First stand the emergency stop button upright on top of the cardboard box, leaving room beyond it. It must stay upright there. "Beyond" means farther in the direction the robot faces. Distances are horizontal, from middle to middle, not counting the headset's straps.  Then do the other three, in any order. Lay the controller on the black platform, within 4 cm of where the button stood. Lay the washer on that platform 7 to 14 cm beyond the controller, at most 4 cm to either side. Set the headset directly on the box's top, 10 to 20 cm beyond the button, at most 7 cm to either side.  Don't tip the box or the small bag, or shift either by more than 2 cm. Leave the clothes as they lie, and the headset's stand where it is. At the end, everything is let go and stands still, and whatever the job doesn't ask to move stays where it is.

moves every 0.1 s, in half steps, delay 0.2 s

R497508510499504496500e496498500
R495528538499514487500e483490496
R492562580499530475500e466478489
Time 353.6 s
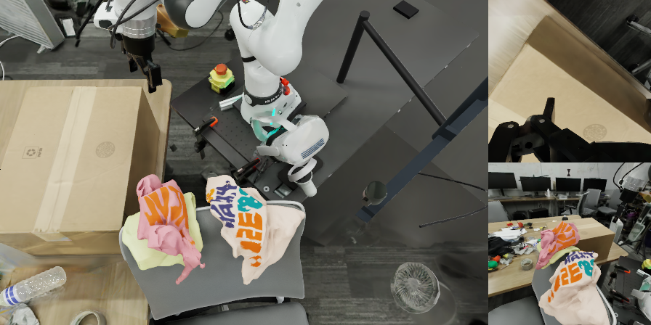C563 R436691407482598489563503422082e555612467

R497598632501550459500e446466482
R511630678505566447500e425458477
R536652711507578435500e408452473
R569660729510586430500e399454472
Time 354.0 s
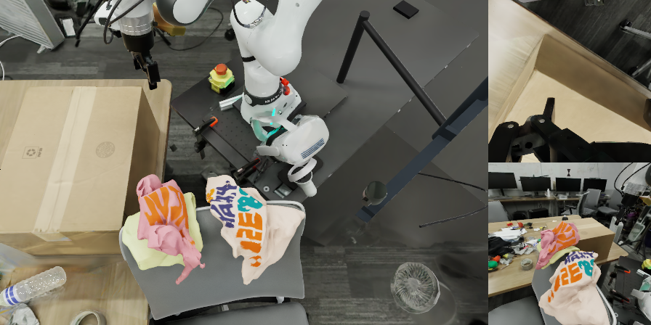C563 R436699418492599489551494414082e551611466

R558614668510564447500e419464478
R583606667513564446500e417468480
R611596665516568442500e416472483
R645596676518574435500e414476484
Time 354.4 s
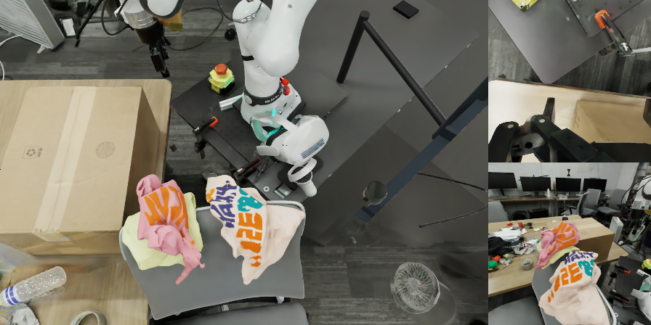C563 R444721447518597486512484402082e541606464

R657584669517572438500e417478485
R646562639516560447500e428482485
R606534598515542460500e442488488
R562514560513524472500e458492490
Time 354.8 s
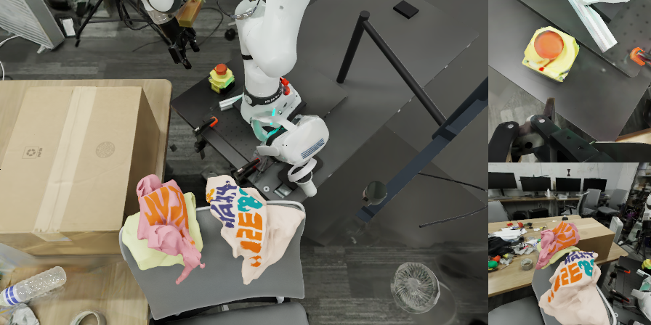C563 R464736469538590480474489404082e533603463

R528500534511512483500
R510494522508504488500
R506492515507502491500
R503492514505500492500
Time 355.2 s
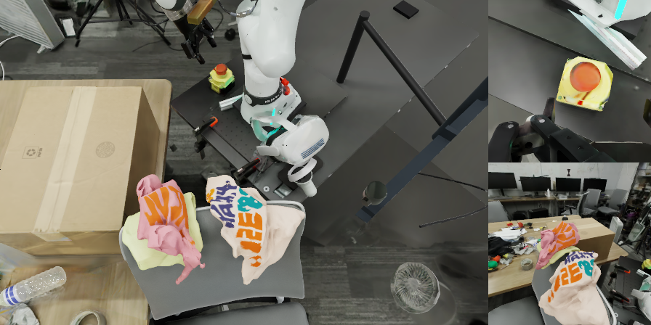C563 R474740477545586476460496408082e528602461

R503492514506500493500
R502492512504500494500
R501496508
R501498504
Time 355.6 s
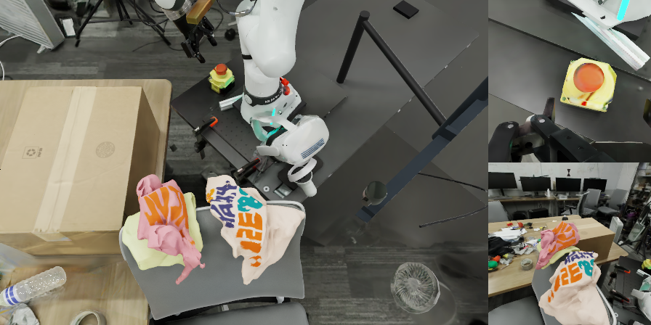C563 R475740478547585478460499409082e527602461

hold
hold
hold
hold
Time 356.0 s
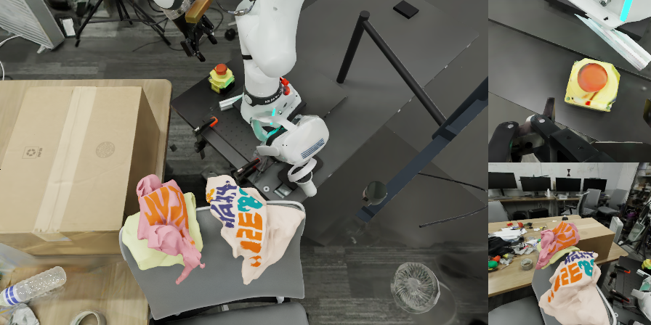C563 R475739479549585479459500409082e526602462

R512518491
R522534485
R533552479
R534564476
R532562477
R527556481
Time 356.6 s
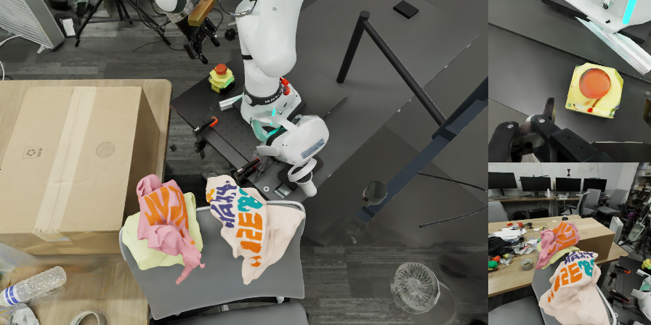C563 R478742478550584478459500409082e525601461

R520544486
R515538488
R513534489500496504500
R511532489498496505500
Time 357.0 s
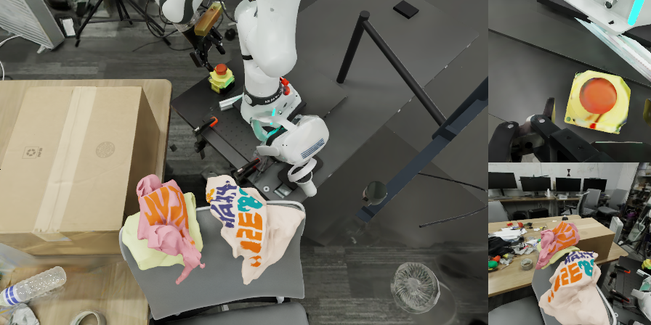C563 R482749476550584478458501409082e521601461

R511530489498496505500
R511530489496496506500
R507526491496496506500
R506522489496498506500
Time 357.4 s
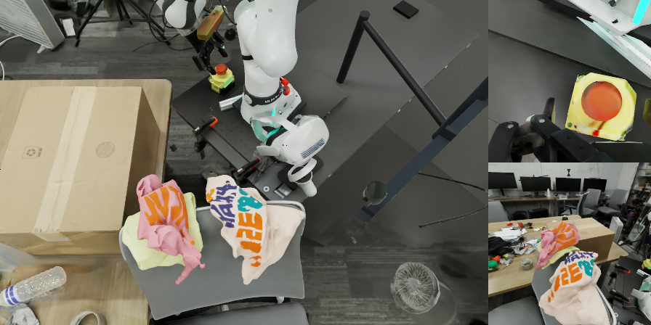C563 R484752476550584479458503409082e518601460

R504520488496498506500
R501516487496498506460
R499514487494498507460
R499512487494498507460
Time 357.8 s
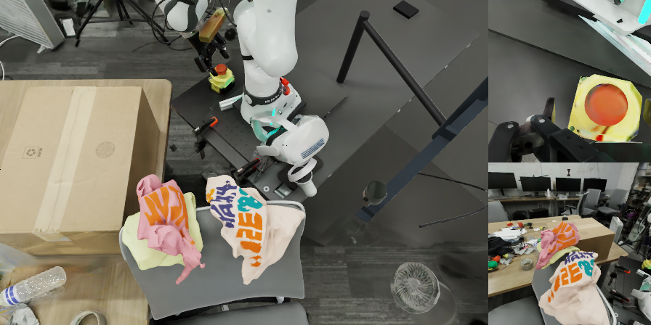C563 R485753476550584480459503409081e516600459

R498512488494498507460
R498510488494500507460
R499508487495500504460
R499506492497500503460
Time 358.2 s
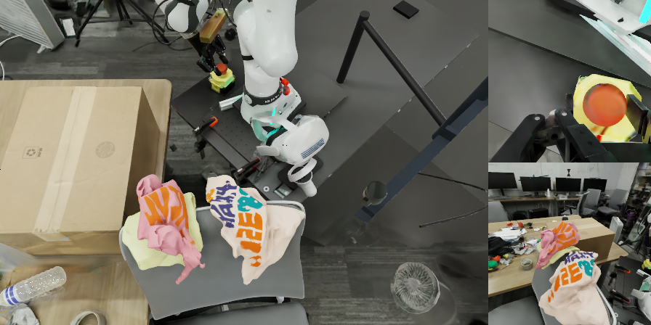C563 R485754475550585480460502408046e515600459

R499506492497502503460
R499506492497502503460
R499506492
R499506492
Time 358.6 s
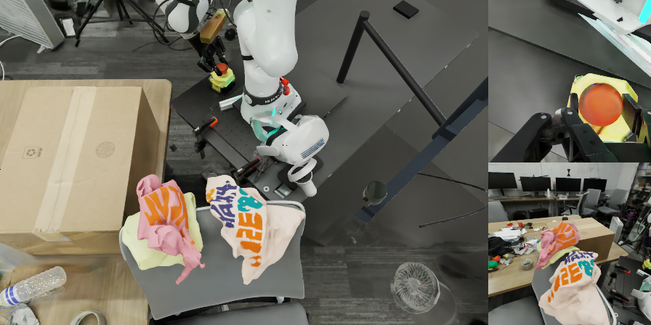C563 R485754475549585480460502408042e516600459

R499506492
R499506492
R499506492
R499506492
R499506492
R499506492
R499506492
R499506492
R499506492
R499506492
R496484491
R495460491
R482420486497498503490
R469384482499496503490
R442362477501492504490
R423352474502488506490
R415352468504484505490
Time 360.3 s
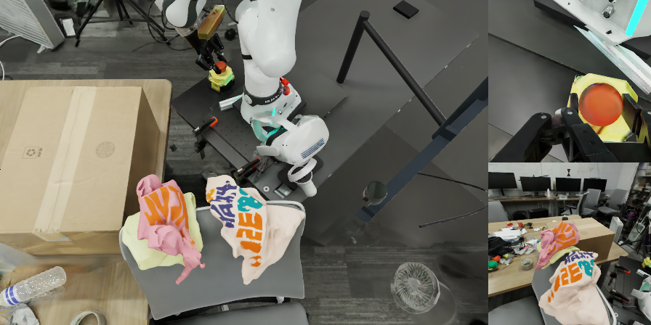C563 R483747472551583479463499407042e525601461

R411354459505484502490
R409356453504482500490
R409358452506482498490
R409358453506482498490
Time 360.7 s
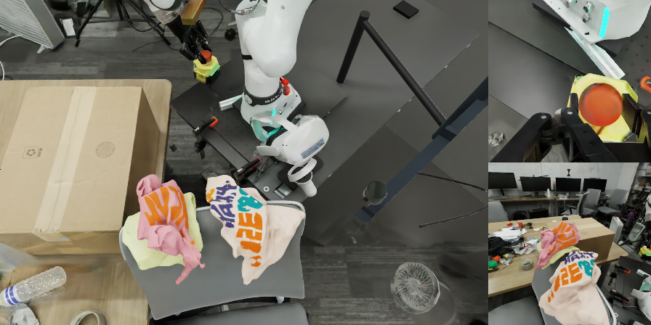C563 R471728467550585484473497404042e536604463

R409358453505482496490
R408364450505482496490
R404370445505480496490
R408394443506480493490
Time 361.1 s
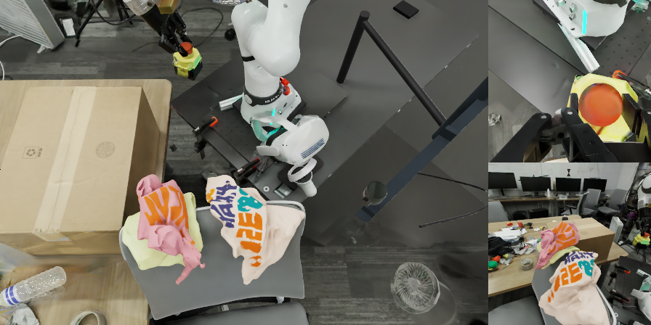C563 R458711459550586490485497401042e533603464

R415414445506482493490
R420430447506482493490
R442446467503488492490
R443454462503488492490
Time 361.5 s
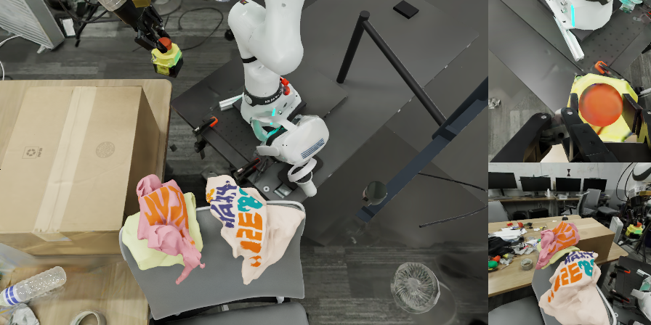C563 R445698449550586496495498400042e524601460

R440458456502488493490
R432458445502486495490
R445462457502488495490
R443466451504488494490
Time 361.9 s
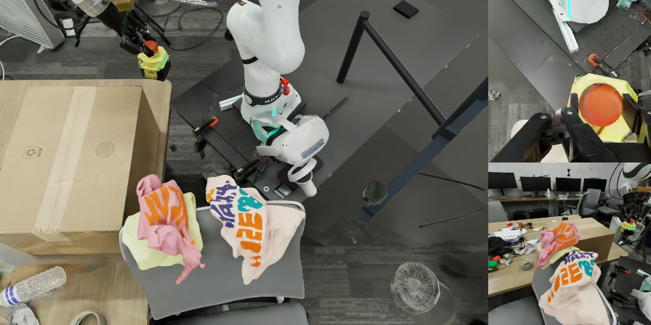C563 R436695443551586499501498400042e515599454

R439472448502488495490
R432474440502486495490
R445474452502490495490
R442476449504490494490
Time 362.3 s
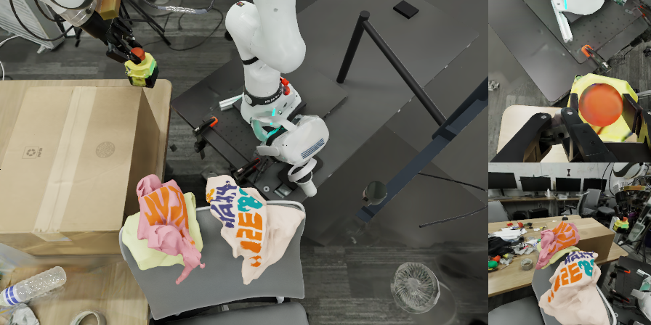C563 R428694435551586503508499400042e506599447

R441476446502488495490
R431474439502486495490
R445474451502490495490
R442482449502490495490
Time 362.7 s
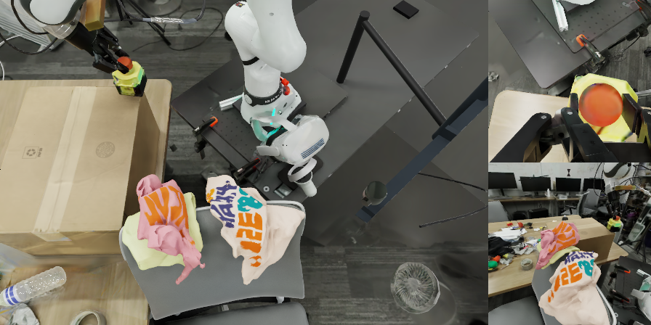C563 R420694426551586506514499401042e498600438

R439490446502490495490
R439494446502490495490
R446508454502492495490
R456520463502494495490
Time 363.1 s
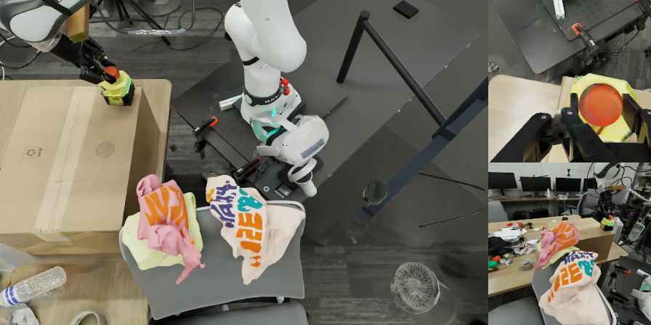C563 R412696418550586509520499402042e491603430

R471516479
R480508488
R485498495
R488496496
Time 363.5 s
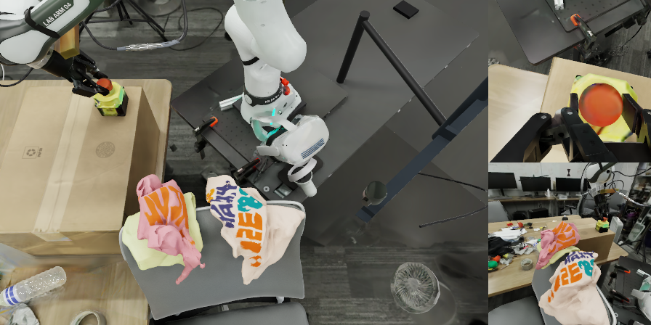C563 R407700413551585513523500403042e485606423

R488496496
R488498496
R488498496498502501540
R488498496498502501540
R488498496498502501540
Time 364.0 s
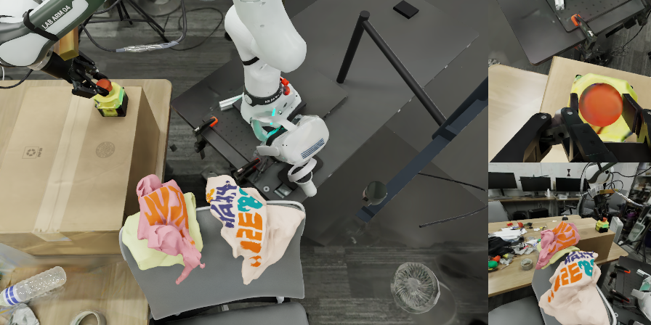C563 R407701413552585513524501403042e484607422

R489496498498502501533
R491494499500502500524
R492492501500500500515
R496494500500500500507
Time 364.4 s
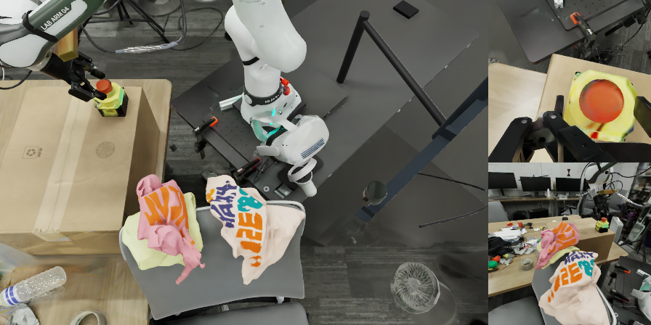C563 R406701413551585512523500403071e483607422

R502494499
R504496500
R506496500
R506498500
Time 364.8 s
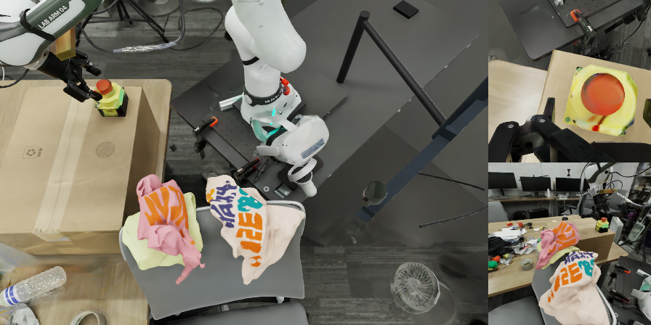C563 R405701413551585512523500403082e483607422

R504498500
R503498501
hold
R505484502
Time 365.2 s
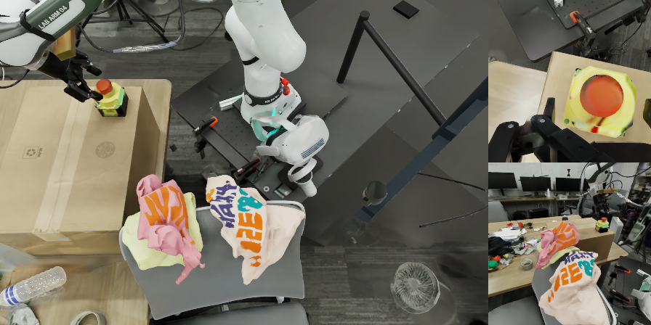C563 R405701413551585512523500403082e483607422

R508468503
R512444504
R517424506
R518418508
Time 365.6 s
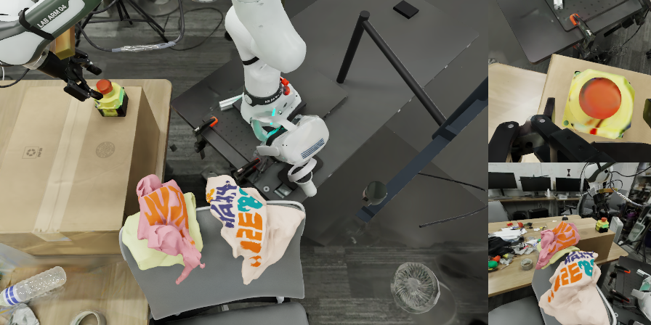C563 R406699412552584512523500403082e483607422

R518420513
R514446514
R509470514506502504500
R506490510507502502500
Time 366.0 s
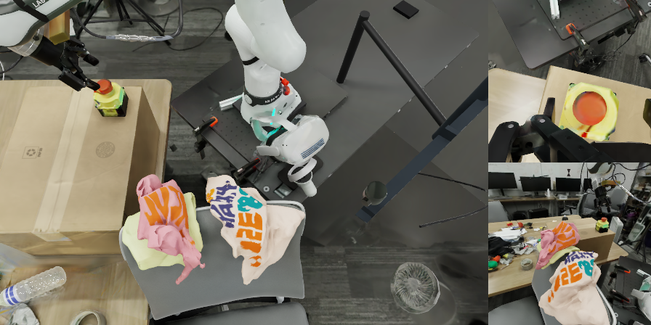C563 R408688412553585510524497403082e486605425

R504498511509502501500
R504500511509502501500
R502500510510502503500
R501500508507500502500
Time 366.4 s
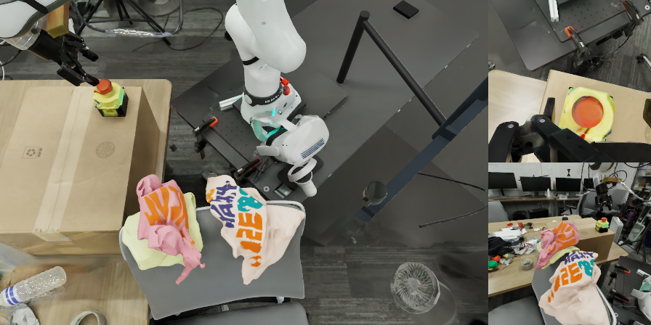C563 R409685412552585509523496403082e487605426

R503500503
hold
hold
hold
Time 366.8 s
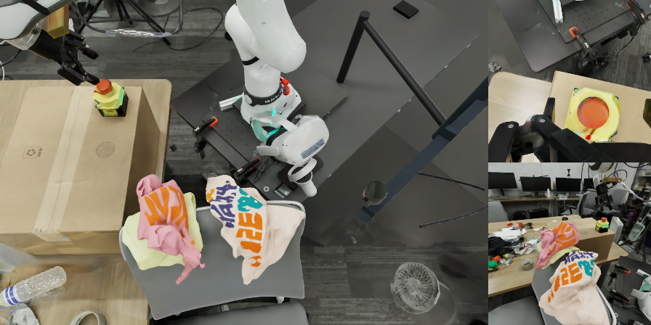C563 R409685414552585512523500403082e487605426

hold
hold
hold
hold
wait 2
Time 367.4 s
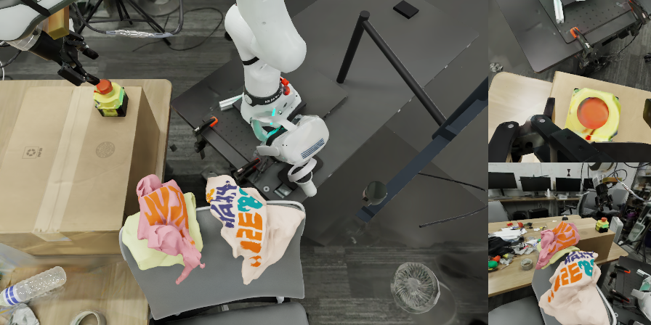C563 R409685414552584513523500403082e487605426

hold
hold
hold
hold
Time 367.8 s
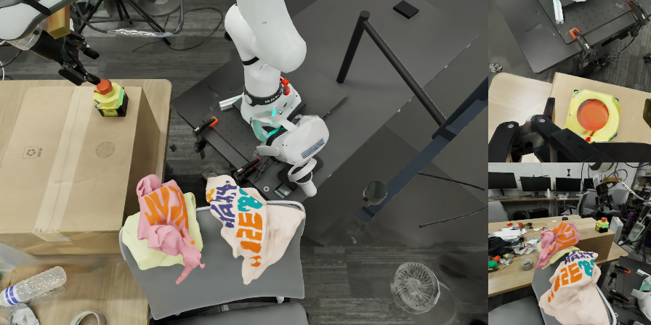C563 R409685414552584512523500403082e488604426

R496502501
R504506494498498501500e503498501
R522516474492494497500e510496503
R553530448484486491500e520492507
R590544416473478485500e533486513
R630558386462472478500e544482520
R671566370455466472500e556478528
R708568367451462467500e564476540
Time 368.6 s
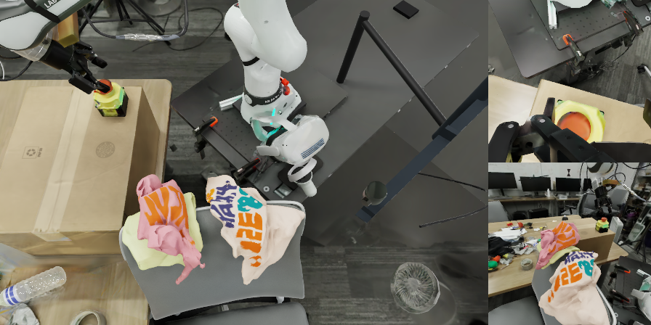C563 R417689407556582512529493405082e490603426

R743566375448460464500e571476550
R682544417460472475500e556482545
R699540432460472475500e559482552
R719538446459472471500e562484560
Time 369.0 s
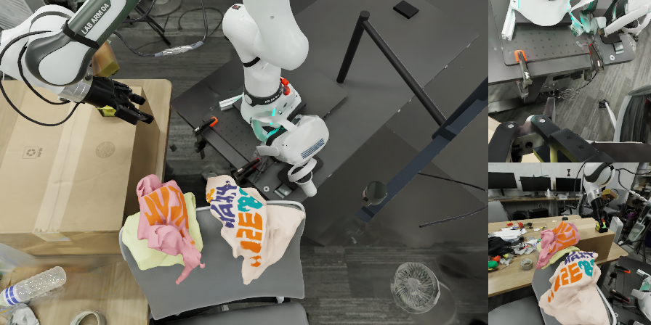C563 R446700388568573508544469415082e497601429

R759542454457470465500e565486569
R697532472467478476500e552490557
R702532491470478477500e551492560
R700528507472480477500e550496564
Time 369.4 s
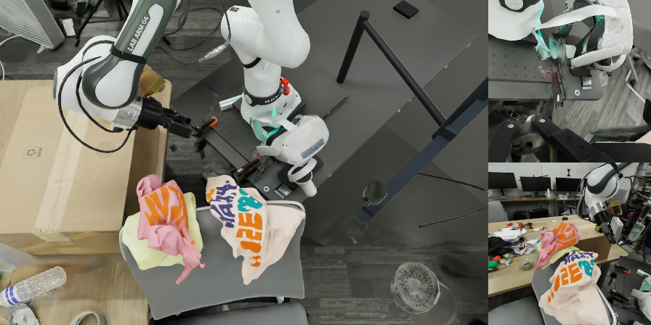C563 R478706380577563509550449430082e504599435

R714530523472480472500e549498567
R707534536475480475500e545500568
R679530543479484480500e540502564
R637524539483490485500e532504556
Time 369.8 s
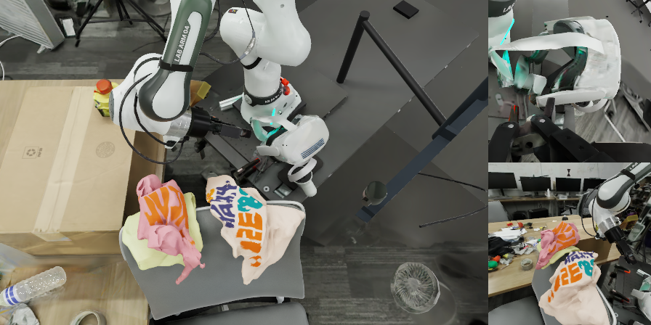C563 R508711382584553514550436442082e510598441

R591512525486496491500e525504544
R547504505487502494500e519502531
R521498492490504497500
R506496483491506499500
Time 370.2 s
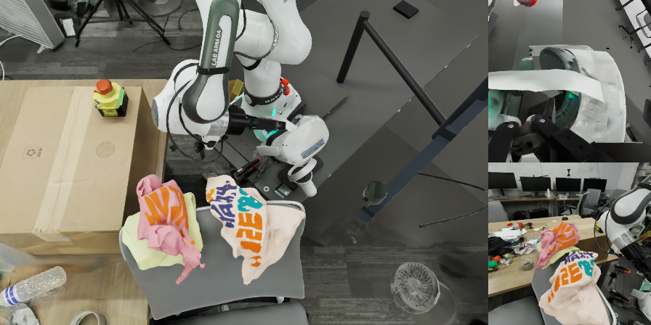C563 R529716390586546519549429449082e514598448

R501496480493504498500
R501496480494504500500
R501496480496504500500
R501498485
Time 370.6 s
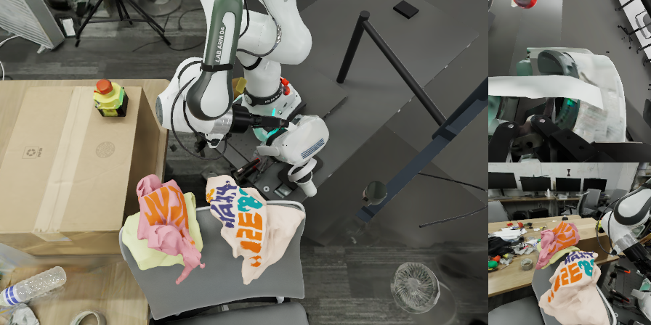C563 R530716390587546518549428451082e515599450

R498498490
R498498494
R495498498
R495498498
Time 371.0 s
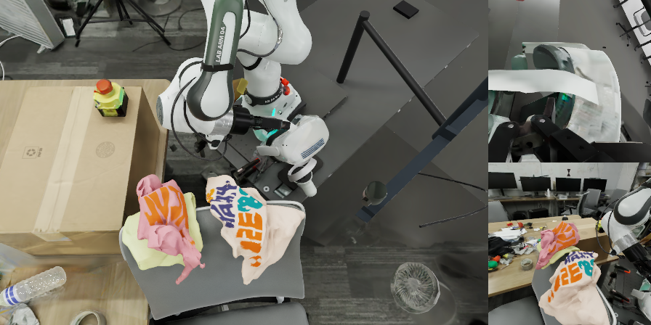C563 R531715388587547516548427451082e515599450

R496498500
hold
hold
hold
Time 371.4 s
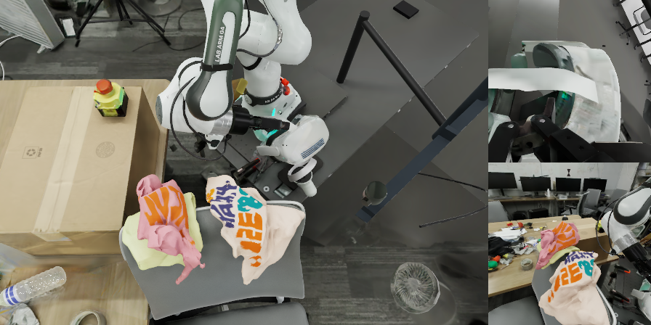C563 R531715388587547516548427451082e515599450

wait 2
R515506505
R527514509
R541522512
R551530515
R555534515
